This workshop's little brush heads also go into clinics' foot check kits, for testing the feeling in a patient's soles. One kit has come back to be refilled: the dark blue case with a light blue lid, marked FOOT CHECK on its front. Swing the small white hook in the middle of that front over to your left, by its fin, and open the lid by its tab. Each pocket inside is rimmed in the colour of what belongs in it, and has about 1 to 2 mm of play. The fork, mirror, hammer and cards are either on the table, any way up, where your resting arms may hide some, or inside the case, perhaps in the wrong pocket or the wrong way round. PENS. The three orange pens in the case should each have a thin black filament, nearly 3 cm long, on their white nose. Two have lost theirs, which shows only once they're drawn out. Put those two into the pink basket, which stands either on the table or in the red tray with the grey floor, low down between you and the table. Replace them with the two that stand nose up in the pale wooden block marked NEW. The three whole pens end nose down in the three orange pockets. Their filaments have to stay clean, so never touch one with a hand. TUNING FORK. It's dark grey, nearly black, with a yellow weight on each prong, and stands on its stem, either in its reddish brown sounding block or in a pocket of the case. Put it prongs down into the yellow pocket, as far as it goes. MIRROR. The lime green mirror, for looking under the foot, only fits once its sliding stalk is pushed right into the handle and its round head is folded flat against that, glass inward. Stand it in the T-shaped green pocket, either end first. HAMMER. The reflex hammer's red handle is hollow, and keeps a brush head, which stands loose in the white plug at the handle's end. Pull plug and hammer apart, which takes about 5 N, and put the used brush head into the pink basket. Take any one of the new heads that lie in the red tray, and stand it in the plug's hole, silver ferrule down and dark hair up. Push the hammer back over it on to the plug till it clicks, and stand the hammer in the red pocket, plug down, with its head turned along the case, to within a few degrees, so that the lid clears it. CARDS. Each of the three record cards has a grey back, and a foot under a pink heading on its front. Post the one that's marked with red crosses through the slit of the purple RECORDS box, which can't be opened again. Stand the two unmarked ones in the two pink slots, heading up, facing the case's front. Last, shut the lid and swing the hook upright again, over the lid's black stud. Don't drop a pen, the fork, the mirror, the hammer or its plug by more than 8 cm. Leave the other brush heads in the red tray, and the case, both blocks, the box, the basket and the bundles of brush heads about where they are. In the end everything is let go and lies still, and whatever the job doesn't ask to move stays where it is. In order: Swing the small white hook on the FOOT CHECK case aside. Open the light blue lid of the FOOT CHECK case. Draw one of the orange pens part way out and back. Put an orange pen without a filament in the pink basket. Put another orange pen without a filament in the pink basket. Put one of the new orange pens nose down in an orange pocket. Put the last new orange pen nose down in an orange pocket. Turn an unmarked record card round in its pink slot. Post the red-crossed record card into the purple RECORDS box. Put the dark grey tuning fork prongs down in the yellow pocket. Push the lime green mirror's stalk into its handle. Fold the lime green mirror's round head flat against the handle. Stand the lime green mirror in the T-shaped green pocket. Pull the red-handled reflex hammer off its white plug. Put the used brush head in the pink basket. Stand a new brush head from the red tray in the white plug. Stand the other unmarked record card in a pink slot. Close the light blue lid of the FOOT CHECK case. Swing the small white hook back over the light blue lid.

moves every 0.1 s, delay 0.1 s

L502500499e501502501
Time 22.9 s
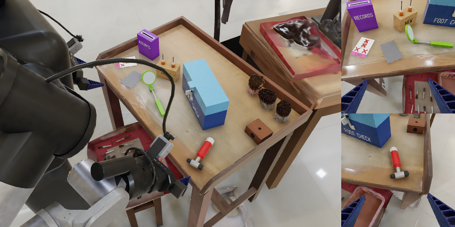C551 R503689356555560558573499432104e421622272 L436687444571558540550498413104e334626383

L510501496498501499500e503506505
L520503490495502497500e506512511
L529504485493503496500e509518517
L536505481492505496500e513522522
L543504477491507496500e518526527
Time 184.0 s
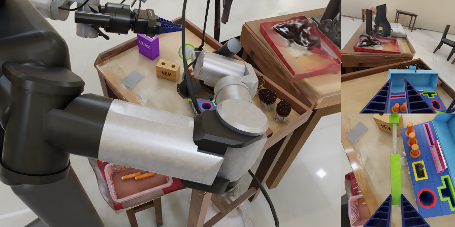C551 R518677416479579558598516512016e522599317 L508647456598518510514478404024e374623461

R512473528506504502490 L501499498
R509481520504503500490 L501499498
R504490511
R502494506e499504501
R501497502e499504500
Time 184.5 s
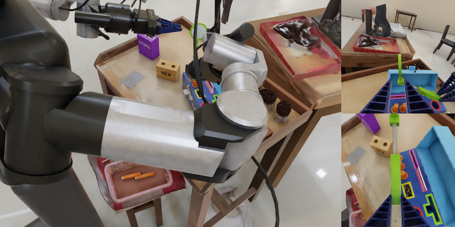C551 R521670425481576563598517509016e522598320 L508646456598518510513477404024e375624461

hold
hold
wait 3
L508503499
L517505499500500501500
L519506502
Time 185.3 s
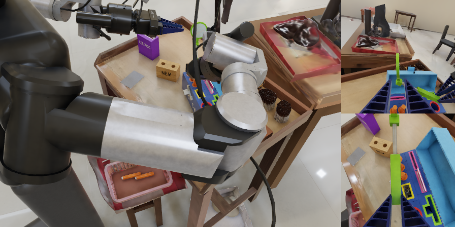C551 R521670425481575563598517509016e522599320 L512647455598518509513477404024e378624461

L518504503
L515504503
L514504502
L508503502500500500476
L502502501500500500476
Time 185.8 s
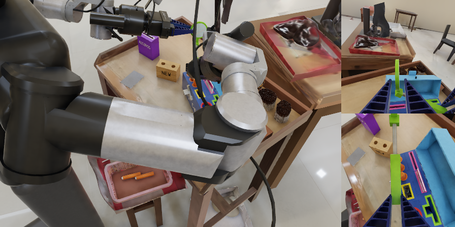C551 R521669425481575563598517509016e522599320 L519648456598518509513477404011e385625461

L500501502500500501489
L500501502500500501495
L500500502501499500495
L499501502501499500495
L499501502
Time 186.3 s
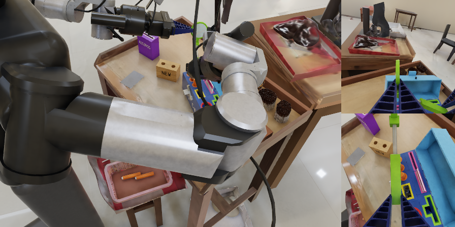C551 R521669425481575563598517509016e522599320 L519649456598518509514477404006e385625461

hold
hold
hold
hold
L501499495518503502495
L501498488535507503495
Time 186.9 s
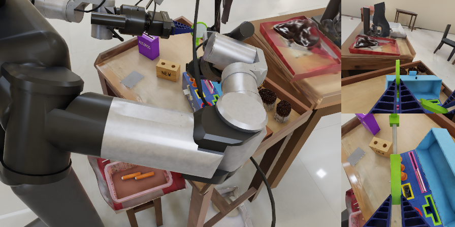C551 R521669425481575563598517509016e522599320 L519648456598519510513488402006e386624462

L501500483541508503495
L501502483542508504495
L501505484541508504495
L501506485541509504495
L500509486542508504495
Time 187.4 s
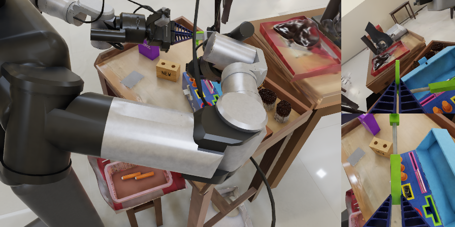C551 R521669425481575563598517509016e522599320 L519650448598519510496561421006e392620464

L499510488542508503495
L499512490541508503495
L499513492541508504495
L498513495541508504495
L498514497541508503495
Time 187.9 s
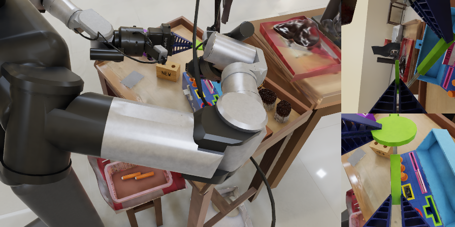C551 R521669425481575563598518509016e522599320 L518656443598519510482598488006e397618465

R502501499 L500511495529505502495
R502501499 L501507493516503501495
L502505489508502501495
L502505486504502501495
L501505484
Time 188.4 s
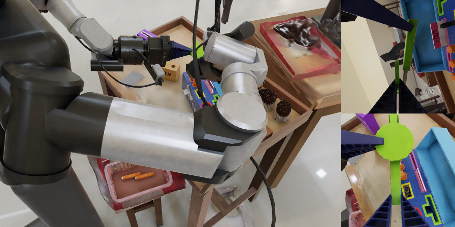C551 R521670425481575563598517509016e522599320 L518661441598519511479596520006e401618464

L501505484502501500495
L501505483
L501505484502502500495
L500505485502502500495
L500505484502501500495
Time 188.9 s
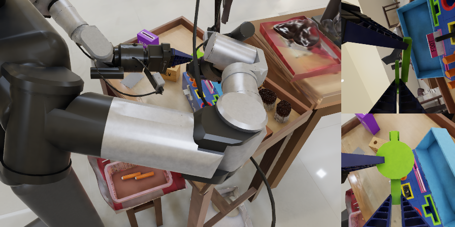C551 R521670425481575563598517509016e522599320 L518663435598518511480595524006e404621461

L500505486504502501495
L500505490506502501495
L500505492507502501495
L500505492507503500495
L500504494504502500495
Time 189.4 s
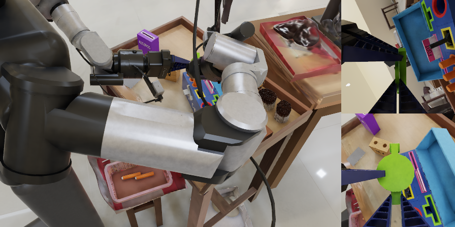C551 R521669425481575563598517509016e522599320 L518664431598517510480592534006e405623459

L500504496
L500503497500501501515
L500503497500501501515
L500502497500501501511
L500500498
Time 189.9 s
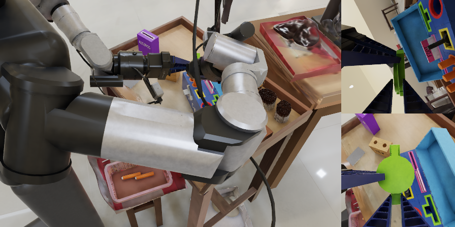C551 R521670425481575563598517509016e522599320 L518665431598518510479591536019e406623459

L500500498
hold
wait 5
L489498499
L477495498
L467483493494500497500
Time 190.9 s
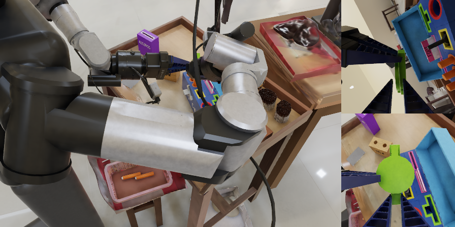C551 R521670425481575563598517509016e522599320 L514664430598518509480591536019e402622461

L464470488489501495500
L466461484478503490513
L469455482469505485513
L473465484467507485507
L476474487467508486500
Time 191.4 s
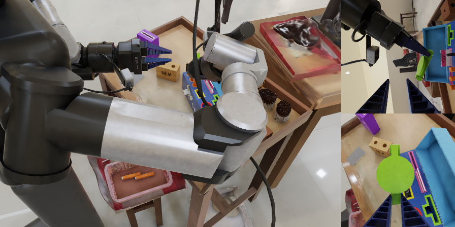C551 R521670425481575563598517509016e522599320 L498645422600498498502600494031e388620465

L479483491468510488500
L481487492469512489500
L482493494470514490500
L483496494470515491500
R495489497500497499490 L484499496471517492500
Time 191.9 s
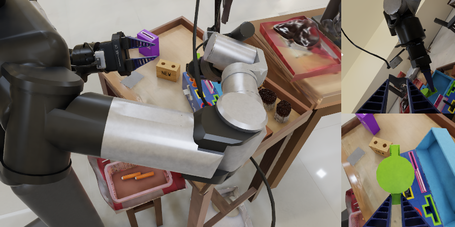C551 R521670425481575563598517509016e522597320 L488637416594471483512576436031e382621464

R490477493499493497490 L486498495471519492500
R481462487497486494490 L487500496473521493500
R472454482496480492490 L487501495474522493500
R467452479497476491490 L488502496475524495500
R465454476497474490490 L489503496476526495500
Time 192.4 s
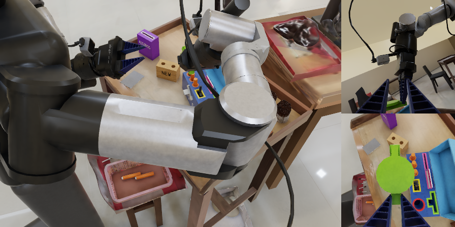C551 R510652416473581552593509535016e523589318 L480635413578446470485531406031e389624462

R464458474497473491490 L490503497478527495500
R462460473497471492490e500484502 L490503497479528496500
R465469474498473493490e500490504 L484505497484523498500e507517484
R466475477499474495490 L477507496489518498500e496517486
R475489482499481497490 L482502505494508499500
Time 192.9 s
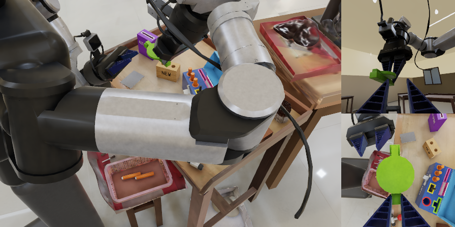C551 R492634402462587532566501575016e523580318 L471636410558429460444500417031e396630457

R484498489500487498490 L491495509
R492502494500494499490 L495494507
R497501498 L498497501e494501500
Le495503499
hold
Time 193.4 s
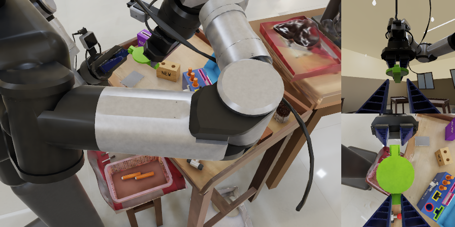C551 R488633400461587528558500582016e523579318 L469635412557428460443500418031e394630457

hold
hold
L507493497500500501500
L515486493501501501500
L515482491
L512484492
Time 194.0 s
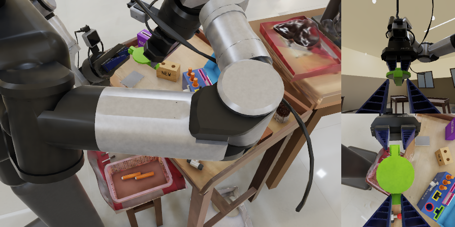C551 R488634399461588528558500582016e523579318 L473631410558429459442500419031e394629458

L506491496500500500468
L502496499500500500468
L500499500500500500482
L501499500500500500485
L501499500500500500485
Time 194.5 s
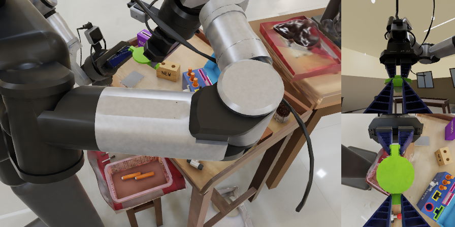C551 R488634400461588528558500581016e523579318 L475629409558430459442500419016e395627459

L500499500500500500485
L500500500
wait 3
R500500500500499500516
R500500500500499500516
R500500500500500500513
hold
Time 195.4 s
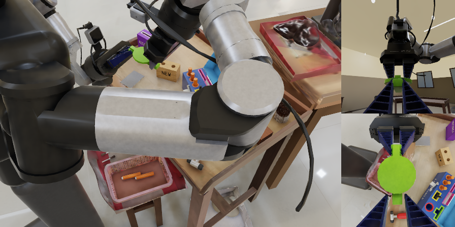C551 R488634399461588528557500582030e523579318 L475629409558430459442500419016e395627459

hold
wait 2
R505488497
R510477493
R513482488503510498540
R512493483505519496540
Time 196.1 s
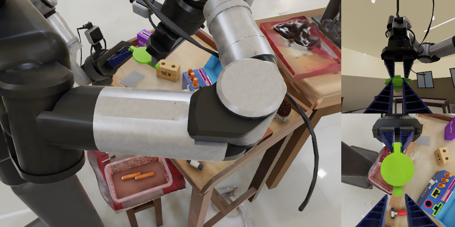C551 R491628397463587532563498578044e522577311 L475629409558429459442500419016e394627459

R511522479508527495527 L510499501500496506490
R512544481512532495508 L520499502501492513490
R512559479513532498500 L532506503503488521490
R513562482515532501500 L541515503504485527490
R515565484517531504500 L543521502503485529490
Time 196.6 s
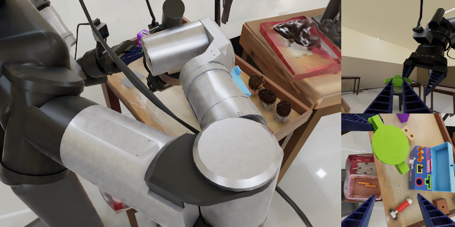C551 R502646390497578563593480530071e514576286 L489634411583453470460489409016e391623462

R519570487521534504500e481558468 L542524501503485529490
R523579487527537507500e466589462 L540524502503486527490
R514561490523529506500e468576468 L523511498501493516490
R522570486528534507500e441598461 L522508498501493513490
R515555486521526506500e448577468 L520513500502493513490
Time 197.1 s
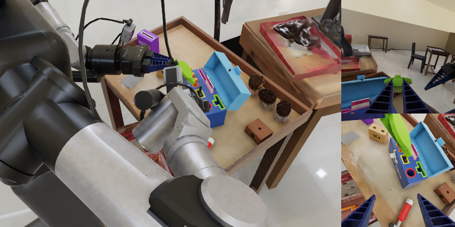C551 R511666390518560578598481492071e505596277 L506647414599494491490483402016e392622462

R522560484523527507500e427585472 L525510497501493514490
R516544486514518505500e444557482 L521512500502494513490
R522547487514518505500e429561494 L528512498503493516490
R517527495510512503500 L521513501503494514490
R513524491505509503500 L529513498503492517490
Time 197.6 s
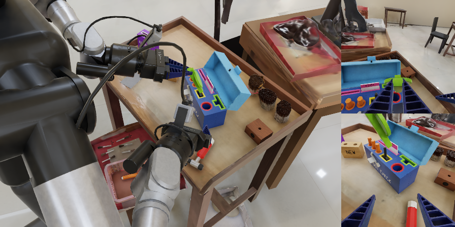C551 R519686386539540583591496459071e481624270 L518655414598521503506485401016e409620458

R513514499508507501500 L539528505505487526490
R508514497505505502500 L544519501505488525490
R505506496 L540516506505488522490
L527512505503492514490
L516510505502495507490
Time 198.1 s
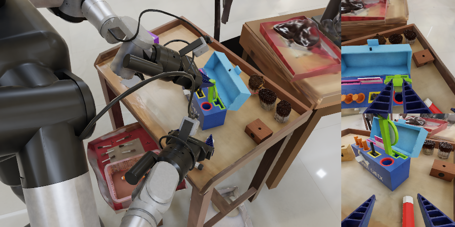C551 R522689386543534584589500454071e470632272 L534668415578558523530498404016e434613446

L506507504501498503490
L503500501
L501499501
L501499501
L501499501
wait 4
L503501502
L507502503
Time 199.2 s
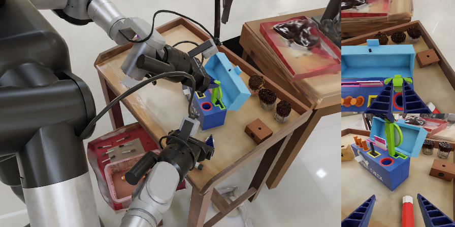C551 R522689386543534583589500454071e470632272 L536670416576560525531500405016e437612442

L507502502
L507503500
L505503500
L503503500
L501502498
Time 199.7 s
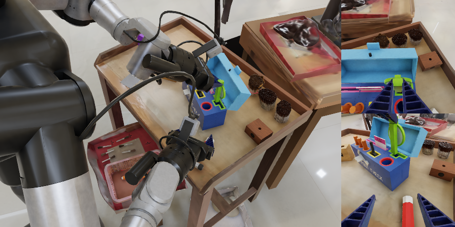C551 R522689386543534583589500454071e470632272 L539671418576560525531500405016e438612441

L500501497
L500501497
L500501498
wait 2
L500502498
L500504497
L499505498
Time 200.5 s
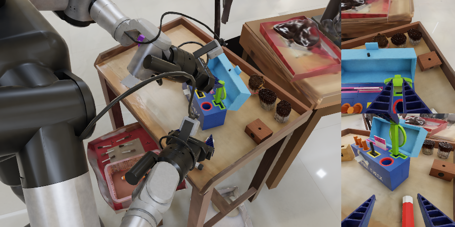C551 R522689386543534583589500454071e470632272 L539672417576560525531500405016e438612440

L499505500
L499506500
L499507500
L499505500
L500502500
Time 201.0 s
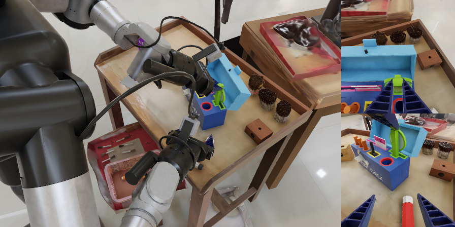C551 R522689386543534583589500454071e470632272 L539675417576560525531500405016e438614440

hold
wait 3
L499503500
L499506500
L498507500
L499507500
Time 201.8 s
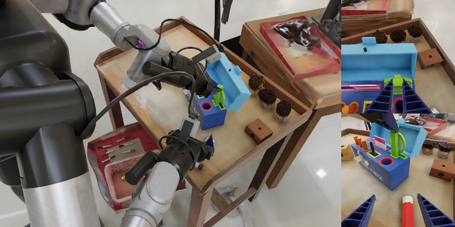C551 R522689386543534583589500454071e470632272 L539676417576560525531500405016e438615439

L499508500
L499508500
L499511500
L499515500
L499517500
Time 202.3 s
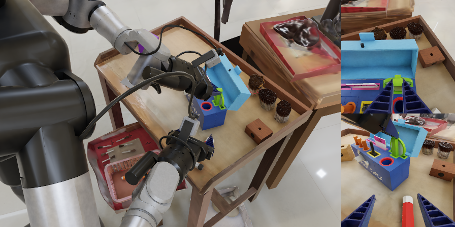C551 R522689386543534583589500454071e470632272 L539681417576560525531500405016e437617438

L499518500
L500515500
L500512501
L500509500
L500508500
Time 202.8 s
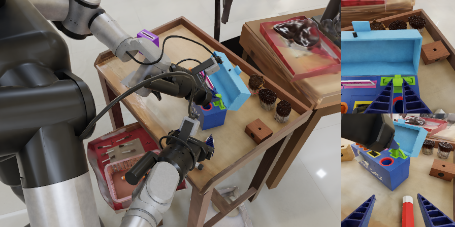C551 R522689386543534583589500454071e470632272 L539688417576560525531500405016e437619436

L501504500499500501514e503497498
L500503500499500501512e503496500
L499502500500500500509
hold
hold
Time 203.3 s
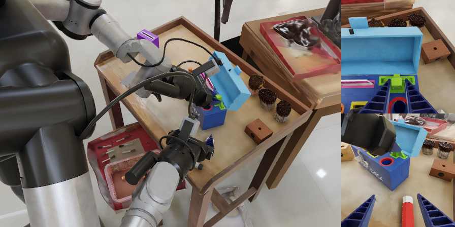C551 R522689386543534583589500454071e470632272 L539688417576560525531499405027e437619436

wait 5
R500500499502504506500 L493492498
R500500497505507511500 L486484496
R499500495509512520500 L486482493
R501500491512517528500 L488483493
R501499491513518529500 L494490496
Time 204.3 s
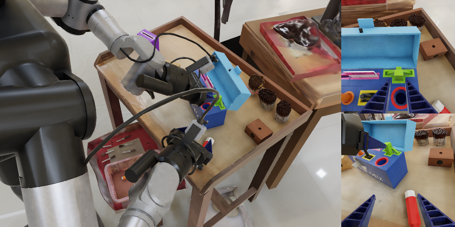C551 R522690384547538579574531441071e469632271 L533683415576560525532500405027e436618439

R501500491513519529500 L500495498
R500500492513519529500 L501498500
R500500493513519528500 L501498500
R499500492513520528500
R499501492512521529500
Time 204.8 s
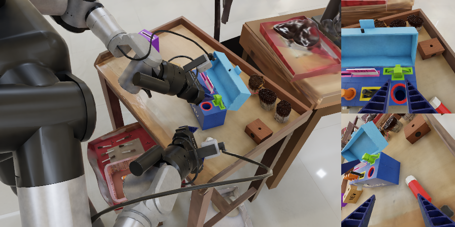C551 R522691379551548571521574436071e465631270 L533682415576560525531500405027e435617440

R498501492512521528500
R498500493512521527500
R497502492512522528500
R498502493511522528500
R497503492510523527500
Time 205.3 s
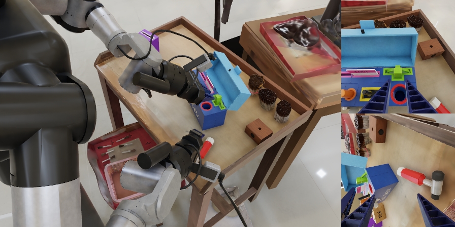C551 R521693374549561562455579458071e459633271 L533682415576560525531500405027e435617440

R497502492510524526500
R495504492510525526500e486508508
R496504492510525526500e488508509
R495506493509525526500 Le503495500
R496506492508526525500 Le503495500
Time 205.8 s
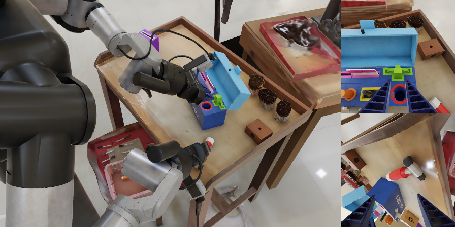C551 R518697370541575552412547501071e452638276 L533682415576560525532499405027e436617440

R496507493507526525500
R496509494507527524500
R498510496506525521500
R498513496504522518500
R502511499503515512500e507505507
